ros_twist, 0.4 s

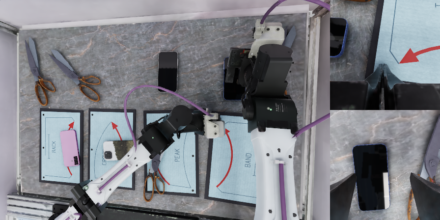R 570 -337 84, 64 -4 -77, -6 -100 1, 82. L 406 -260 25, 6 -91 -40, -100 -6 0, 0. Camera 456 -199 681, -3 19 -98, 1 -98 -19

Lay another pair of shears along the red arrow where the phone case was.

right_twist: {linear: {x: 0.006, y: -0.101, z: -0.007}, angular: {x: 0.02, y: 0.10, z: -0.24}}
right_gripper: {position: 0.072}
left_twist: {linear: {x: 0.000, y: 0.000, z: 0.000}, angular: {x: 0.00, y: 0.00, z: 0.00}}
left_gripper: {position: 0.000}
